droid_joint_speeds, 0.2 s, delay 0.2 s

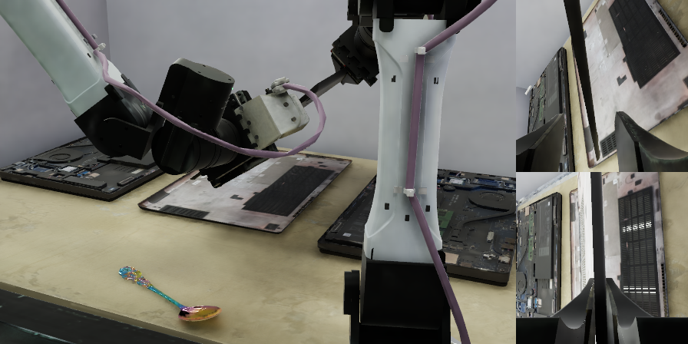R joints 20 97 74 -1 -4 46, 468 -99 224, 83 37 -42, -1 -73 -68, 7. L joints -69 104 50 33 -65 35, 290 1 145, 99 -5 -16, -16 -58 -80, 38. Camera -503 -410 418, 85 40 -33, 43 -90 0

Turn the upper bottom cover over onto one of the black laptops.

[0.01, 0.00, 0.02, -0.03, 0.02, -0.01, 1.00, 0.01, 0.00, 0.02, -0.04, 0.00, -0.06, 1.00]
